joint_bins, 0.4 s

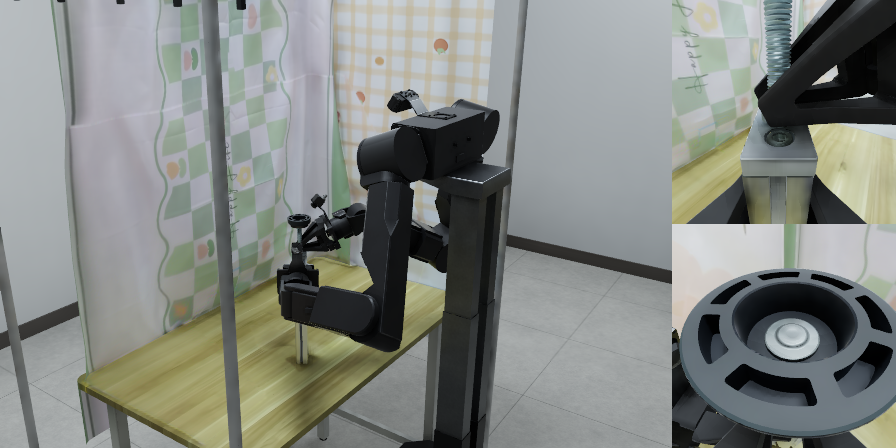R joints -11 -2 68 -112 1 -20 53, 275 186 324, 61 69 -39, 75 -66 0, 18. L joints -22 -37 -1 104 24 -45 15, 274 189 266, 56 -83 0, -83 -56 0, 30. Camera -742 1464 979, 54 -77 -34, -82 -58 0

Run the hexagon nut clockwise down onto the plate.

140 115 130 133 165 108 131 111 128 129 128 128 128 128 128 0
